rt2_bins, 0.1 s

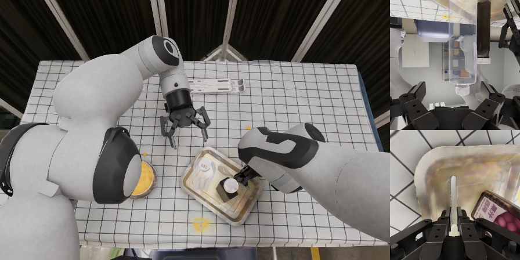R 389 -128 29, -19 40 -90, -81 46 37, 8. L 440 46 195, -92 -34 -17, 35 -94 0, 85. Camera 216 21 858, 37 2 -93, 9 -100 1

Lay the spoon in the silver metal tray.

0 128 128 128 128 128 128 255 128 128 128 128 128 128 1
